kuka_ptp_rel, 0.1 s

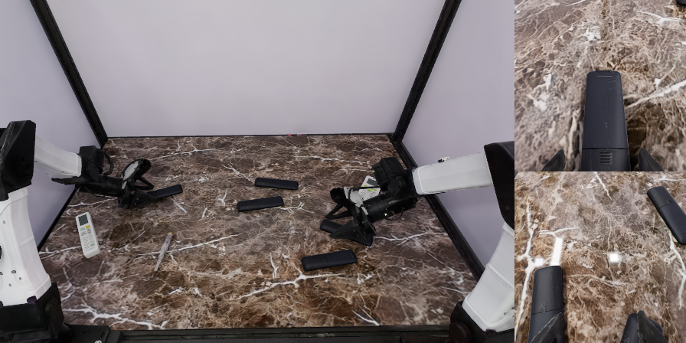R joints 16 102 51 -26 -54 -71, 277 -195 63, -5 83 -56, 100 3 -5, 57. L joints 10 120 64 -14 52 65, 418 335 16, 34 -74 -58, -91 -42 0, 57. Camera -174 -20 663, 73 3 -68, 4 -100 -1

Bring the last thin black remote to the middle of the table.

R: PTP_REL {A1 0.77, A2 1.29, A3 0.73, A4 0.25, A5 -0.04, A6 -0.04}
R: GRIP(57.9)
L: PTP_REL {A1 -0.02, A2 -0.06, A3 -0.01, A4 0.02, A5 0.00, A6 -0.01}
L: GRIP(57.8)
